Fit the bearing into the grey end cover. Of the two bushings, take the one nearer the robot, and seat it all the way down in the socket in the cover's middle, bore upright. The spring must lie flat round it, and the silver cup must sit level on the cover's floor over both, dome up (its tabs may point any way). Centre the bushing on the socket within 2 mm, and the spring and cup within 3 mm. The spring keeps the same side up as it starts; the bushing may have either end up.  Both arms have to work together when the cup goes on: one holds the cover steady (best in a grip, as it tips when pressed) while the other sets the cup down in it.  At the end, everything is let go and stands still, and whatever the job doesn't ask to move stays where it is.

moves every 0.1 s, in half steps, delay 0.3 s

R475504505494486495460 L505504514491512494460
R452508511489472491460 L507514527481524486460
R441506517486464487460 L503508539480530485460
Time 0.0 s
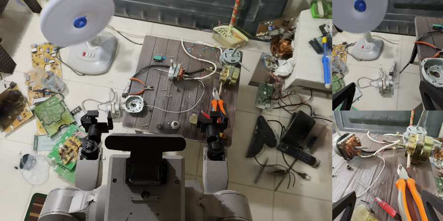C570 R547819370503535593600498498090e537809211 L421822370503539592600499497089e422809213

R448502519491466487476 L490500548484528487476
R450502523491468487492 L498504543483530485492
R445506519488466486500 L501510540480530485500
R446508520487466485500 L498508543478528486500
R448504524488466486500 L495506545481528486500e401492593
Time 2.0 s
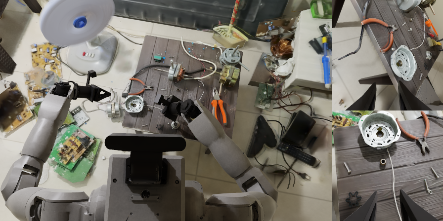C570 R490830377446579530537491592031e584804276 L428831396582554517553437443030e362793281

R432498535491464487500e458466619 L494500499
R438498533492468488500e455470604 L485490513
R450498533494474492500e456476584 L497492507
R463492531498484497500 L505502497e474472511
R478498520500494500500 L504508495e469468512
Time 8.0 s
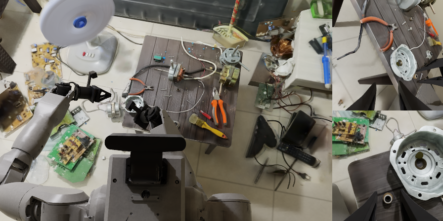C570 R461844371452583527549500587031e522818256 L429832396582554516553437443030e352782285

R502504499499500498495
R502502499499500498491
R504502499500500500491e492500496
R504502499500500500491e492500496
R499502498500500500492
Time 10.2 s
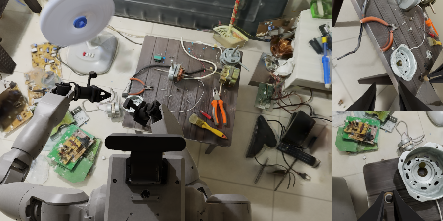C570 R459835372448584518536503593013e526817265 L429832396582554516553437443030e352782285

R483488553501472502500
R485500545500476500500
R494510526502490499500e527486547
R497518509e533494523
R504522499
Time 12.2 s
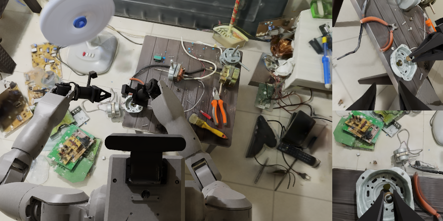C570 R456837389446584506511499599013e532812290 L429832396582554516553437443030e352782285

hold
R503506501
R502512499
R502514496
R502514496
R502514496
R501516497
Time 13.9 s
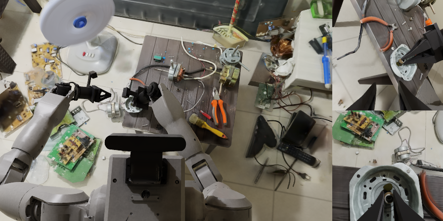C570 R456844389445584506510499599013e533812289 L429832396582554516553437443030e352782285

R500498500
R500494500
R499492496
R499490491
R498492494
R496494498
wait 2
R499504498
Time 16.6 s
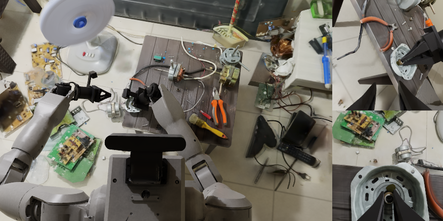C570 R456845388446584506510500599013e533813288 L429832396582554516553437443030e352782285

R498492501
R498492501
R498492501
R498492501
R498494501
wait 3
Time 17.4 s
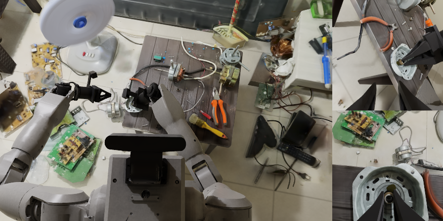C570 R456845388446584506511500599013e533813288 L429832396582554516553437443030e352782285

R500504500
R500510500
R500512500
R500512500
R500512500
R500510500
R500508500
R499508498
R502510499
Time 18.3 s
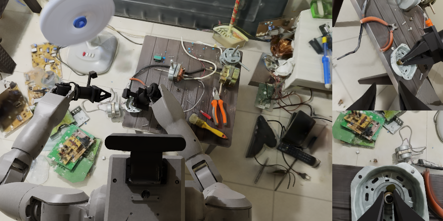C570 R457845388446584506510500599013e533813288 L429832396582554516553437443030e352782285

R502510499
R502508499
R500500500
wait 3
R501496502
R501492502
R503490501
R503488501
R500490500
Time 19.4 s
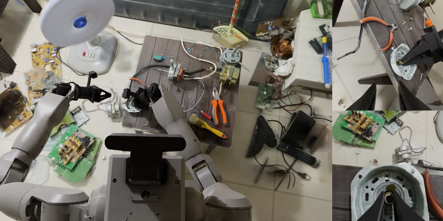C570 R456845388445583506510500599013e533813288 L429832396582554516553437443030e352782285

R498492501
R498490501
R498490501
R497492499
R497494499
R498496501
hold
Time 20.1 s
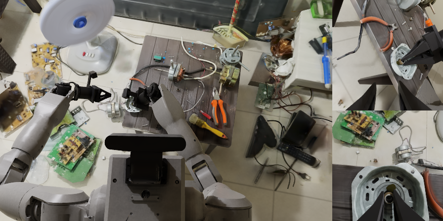C570 R457845388446584506511500599013e533813288 L429832396582554516553437443030e352782285

R500504500
R499510498
R500512500
R500512500
R500510500
R500510500
R500508500
R500500500
hold
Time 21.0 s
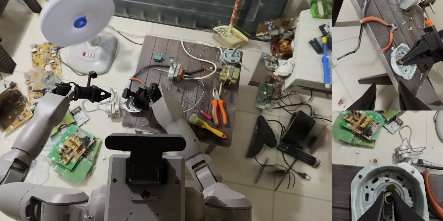C570 R457845388446584506510500599013e533813288 L429832396582554516553437443030e352782285

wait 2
R501498502
R500494500
R501492502
R503492501
R501492502
R500496500
hold
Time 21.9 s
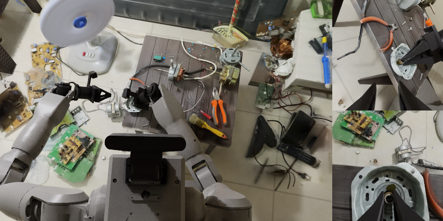C570 R457845388446584506511500599013e533813288 L429832396582554516553437443030e352782285

hold
R500504500
R500508500
R500512500
R500512500
R500512500
R500508500
R500508500
R500508500
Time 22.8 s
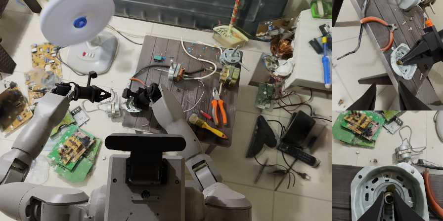C570 R457845388446584506511500599013e533813288 L429832396582554516553437443030e352782285

R500500500
R500500500
hold
hold
R501496502
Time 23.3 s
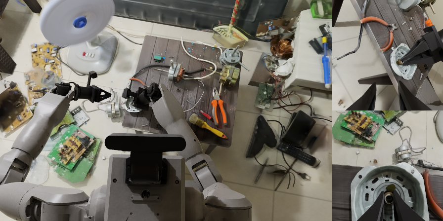C570 R457845388445583506510500599013e533813288 L429832396582554516553437443030e352782285

R501492502
R503492501
R503490501
R502492499
R500494500
R500496500501500502506
R498496501501500502506
R497496499
R497494499500500500506
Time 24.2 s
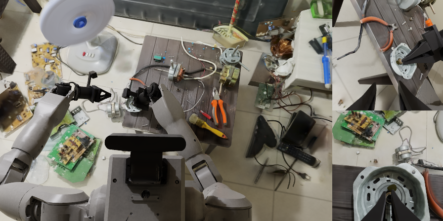C570 R457845388445584506511500599008e533813288 L429832396582554516553437443030e352782285

R499496498500500500506
hold
R500498500500500500506
hold
hold
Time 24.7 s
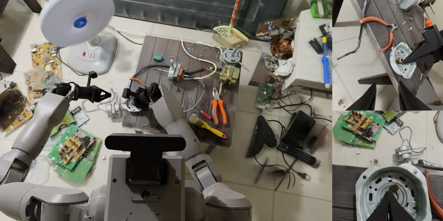C570 R456845388445584506511500599000e533813288 L429832396582554516553437443030e352782285

R500504500
R500510500
R500512500
R500512500
R500512500
R502514499
R500500500
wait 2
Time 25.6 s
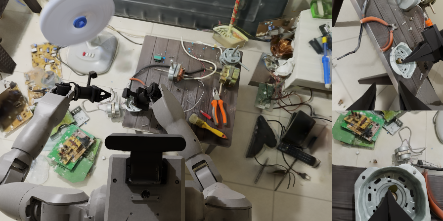C570 R456845389445583506510499599000e533813288 L429832396582554516553437443030e352782285

R503504501
R502496499
R502488499
R501468502501500502526
R500454500501498502526
R514454485504486492537
R532462476507472483523
R550476470510466476512
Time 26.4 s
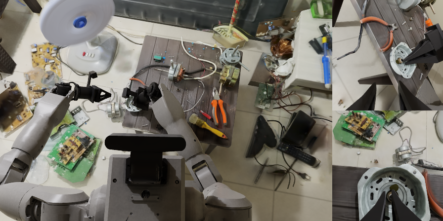C570 R456842388445583505511501599016e534812289 L429832396582554516553437443030e352782285

R559486473510468476500e596478536
R559492469510468476500e600474535
R561494465510466476500
R562492469510468476500
R554494465508468477500e585464531
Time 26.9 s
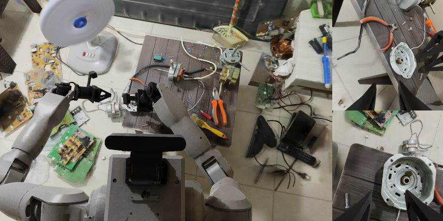C570 R463836379458591498487496599046e547810294 L429832396582554516553437443030e352782285

R550496460508466477500e588456536
R558494465508464477500
R563494471508466477500
R554498470510468479500e572452530
R549506461508466477500e573444535
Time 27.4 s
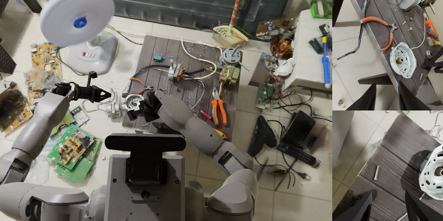C570 R474837367478597494456496590046e566802301 L429832396582554516553437443030e352782285

R551506465508468477500
R539498490507482485500
R517510503504494495500e526470521
R501526502e519472524
R503520505
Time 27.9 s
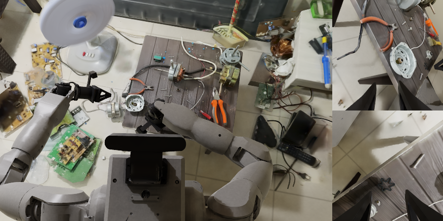C570 R486838358498600497434501575046e580793306 L429832396582554516553437443030e352782285

R507514507
R505518504
R502520499e511480516
R502516496e515474521
R506512498
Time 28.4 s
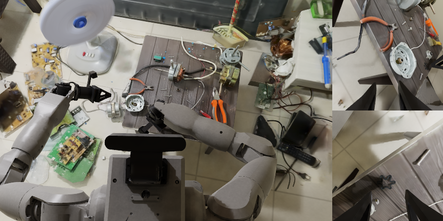C570 R487841360500600500432500573046e583789309 L429832396582554516553437443030e352782285

R506504515
R502508510
R501510502e506484513
R500508500e509480516
R504502502
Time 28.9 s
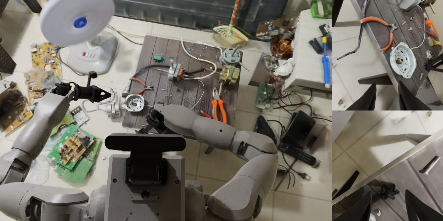C570 R487846358499600498432501573046e584787311 L429832396582554516553437443030e352782285

R505496507
R505498504
hold
hold
hold
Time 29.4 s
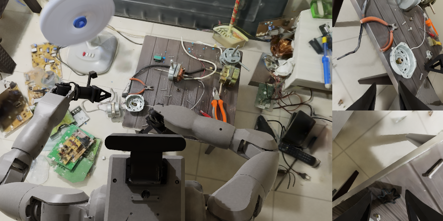C570 R487848358500600499431501573046e585785313 L429832396582554516553437443030e352782285

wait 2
R504502502
R511506505
R512508506
R508512504
R503514501e506490508
R499512498e504490509
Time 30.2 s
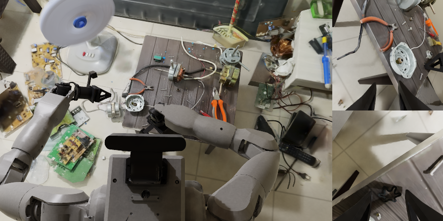C570 R489848359500600499432501573046e586784313 L429832396582554516553437443030e352782285

R501508502
R501510502
R499510498
R498508497
R498508497
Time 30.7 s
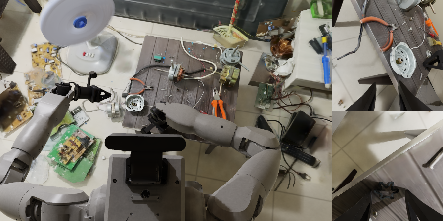C570 R489849361499600500432500573046e587783314 L429832396582554516553437443030e352782285

R498510497
R498510497
R500500500
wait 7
R497502495
R495502489
R496504488
R496506483
R492506478
R493506476e503494505
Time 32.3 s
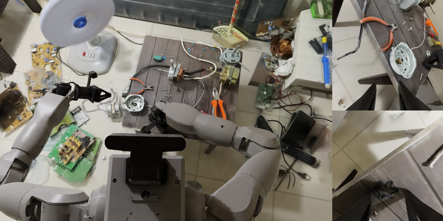C570 R489849362499600500433500574046e587783315 L429832396582554516553437443030e352782285

R494508480e503494505
R495506482
R497506482496498501495
R497506482496498501495
R496506483496500501491
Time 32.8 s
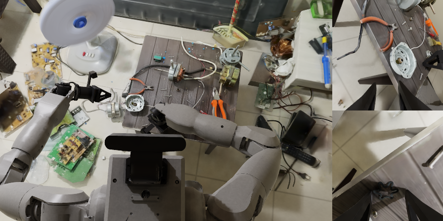C570 R489849361500600502433499574046e587782315 L429832396582554516553437443030e352782285

R494506485498500501491
R494506487498498501491
R492506488499498503491
R493506490499498503491
R493506493499500503491
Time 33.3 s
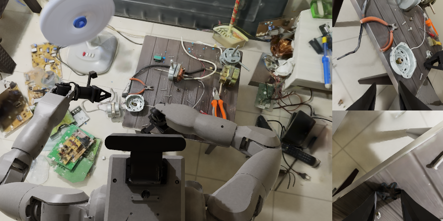C570 R490849360501600500433500574032e587782315 L429832396582554516553437443030e352782285

R494506492499500503495
R494506492500500500495
R494506492500500500495
R494506492498498501505
R494504492
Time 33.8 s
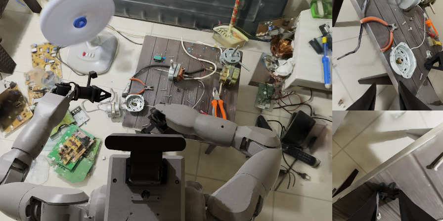C570 R490849360500600500433500574028e587782315 L429832396582554516553437443030e352782285

R494504492
R500500500500500500500
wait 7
R499500498500500500515
R499500498500500500515
R501500497499500498510
R505502494
R502500496
hold
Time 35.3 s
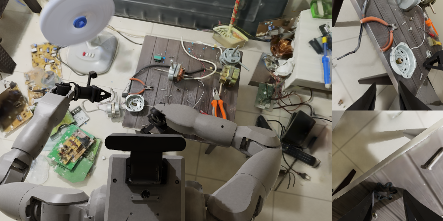C570 R489849361499600502433498574041e587781315 L429832396582554516553437443030e352782285

R501502497
R498500497
R497500495
R495500493
R494500495
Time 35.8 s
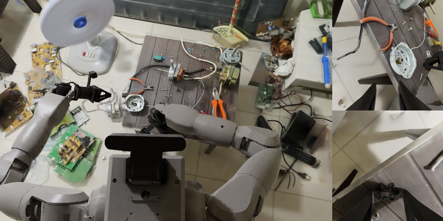C570 R489849360500600501433499574041e587781315 L429832396582554516553437443030e352782285

R494500495
R495500496
R495500496e502494506
R500500500
hold
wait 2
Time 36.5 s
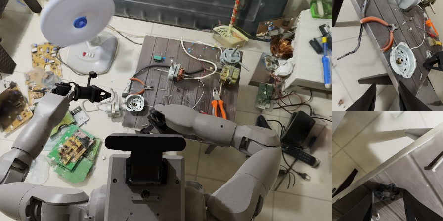C570 R489849360501600501433500574041e587781316 L429832396582554516553437443030e352782285

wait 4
R496500498
R494500495
R495502496500500500495
R498502497502500499495
R498502497502500499491
R494502499501500502491
R493502500501498502491
R494502502503498501491
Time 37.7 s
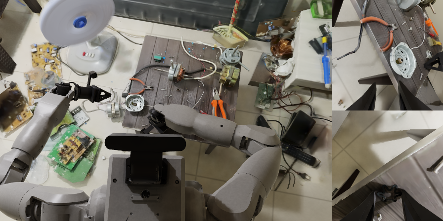C570 R489849359502600500433501574035e587781316 L429832396582554516553437443030e352782285

R495502503503500501491
R493502505503500501495
R494502502504500502495
R494502502504500502495
R493502505503498501505
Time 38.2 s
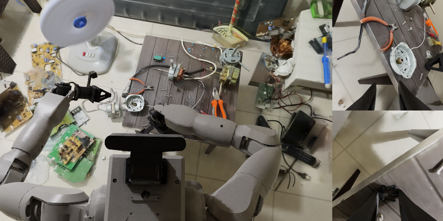C570 R490849359502600499433502574028e587781316 L429832396582554516553437443030e352782285

R495502503
R494500502
R500500500500500500500
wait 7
R500482500
R500464500
R478444525
R456428552
R444436573507500503500e455466565
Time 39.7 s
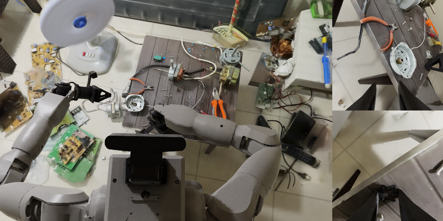C570 R489849357502600498433503574028e586780317 L429832396582554516553437443030e352782285

R433444578509498506500e449464567
R447456571508500504500
R451466563
R448476555
R447476554e449474545
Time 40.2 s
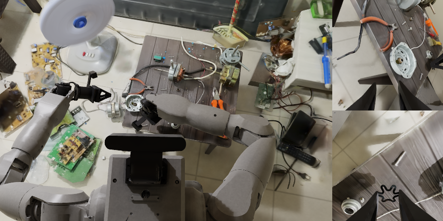C570 R480838367501600498433502574028e579776327 L429832396582554516553437443030e352782285

R444474556502498503500e447468546
R444462573507498503500
R447466571507498503500
R446476559
R451484549
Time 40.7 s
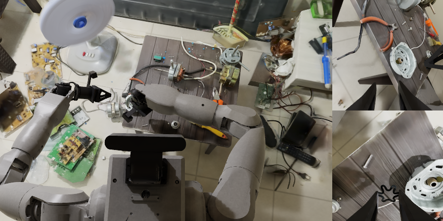C570 R469837376501600496433504574028e567772335 L429832396582554516553437443030e352782285

R461486542e458476527
R477500526e478480518
R492508520
R497508514
R500508510
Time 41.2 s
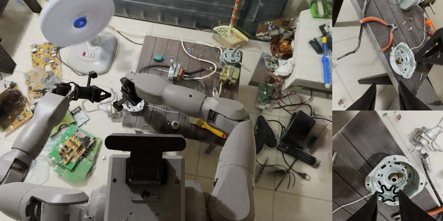C570 R458835386500600497432502573028e556770341 L429832396582554516553437443030e352782285

R498510508
R498510508
R498504508
R497504507e499492506
R496504508e499492506
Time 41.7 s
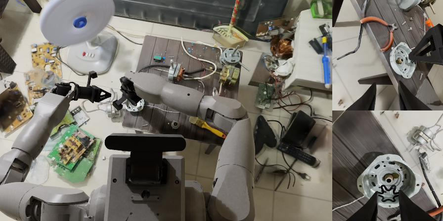C570 R458837389499600498432501574028e554769342 L429832396582554516553437443030e352782285

R498502508
R496496512
R495494511
R495492511
R495490511
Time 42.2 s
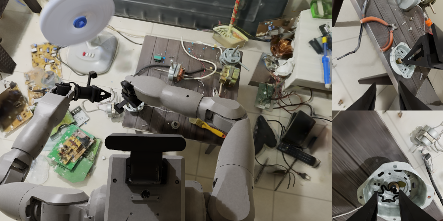C570 R459843387501600497432503573028e554770341 L429832396582554516553437443030e352782285

R495490511
R495490511
R497492507
R498496504
R499498503
hold
R500500507
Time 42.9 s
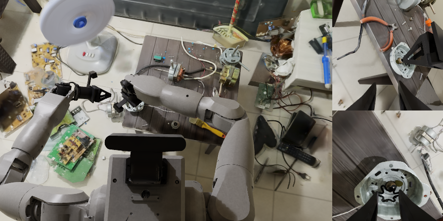C570 R458842388500600498432502573028e554770341 L429832396582554516553437443030e352782285

R501502512
R502502510
R502506506
R499508503
R500512500
R500512500
R500512500
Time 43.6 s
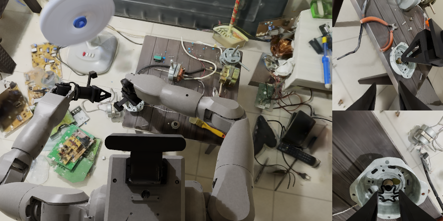C570 R458843390500600498432501573028e553770341 L429832396582554516553437443030e352782285

R502512499
R502508499
R502506499
R502504499
hold
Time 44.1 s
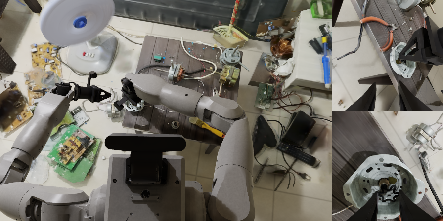C570 R458843391499600499432500573028e553770341 L429832396582554516553437443030e352782285

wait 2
R501502494
R502502489
R502506489
R502510489
R501508494
R503504498
hold
